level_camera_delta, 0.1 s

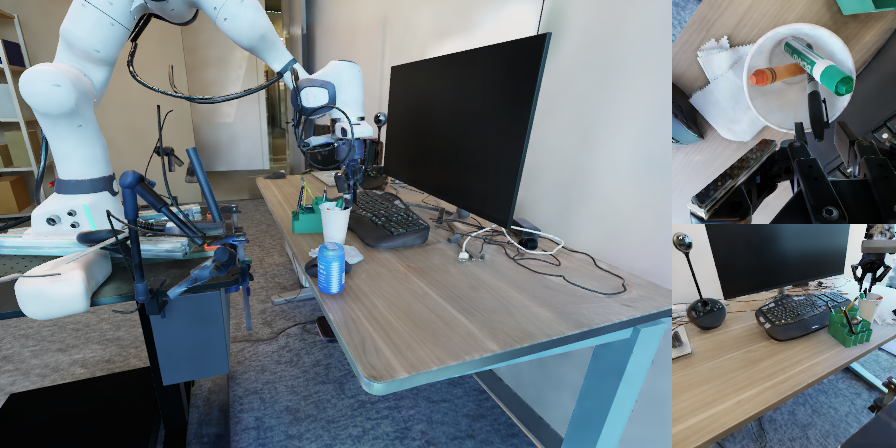R 45 248 884, 7 100 -2, 44 -2 90, 31. Camera 372, 0 34 94, 100 -1 0

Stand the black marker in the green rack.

R498500499500500500499
